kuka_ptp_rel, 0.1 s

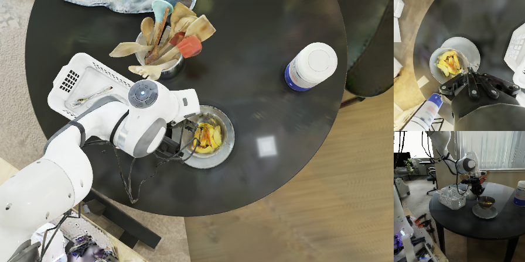R joints -7 16 -5 -124 -21 144 0, 565 -160 119, 3 -26 -97, -9 96 -26, 3. Camera 506 -248 1385, 5 4 -100, 57 -82 0

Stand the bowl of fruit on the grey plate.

PTP_REL {A1 0.01, A2 0.23, A3 -0.03, A4 -0.04, A5 -0.09, A6 0.28, A7 0.12}
GRIP(0.0)
